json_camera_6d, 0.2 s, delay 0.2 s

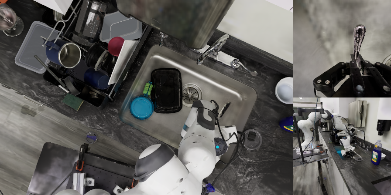R 311 139 1385, 18 -11 98, -80 -59 8, 11. Camera 1304, 0 -15 -99
{"arm": {"position": [0.311, 0.139, 1.385], "rotation": [-0.566, 0.802, 0.189, -0.805, -0.588, 0.083], "gripper": 0.011}}

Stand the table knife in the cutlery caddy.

{"arm": {"position": [0.284, 0.119, 1.272], "rotation": [-0.560, 0.829, 0.008, -0.825, -0.558, 0.085], "gripper": 0.000}}
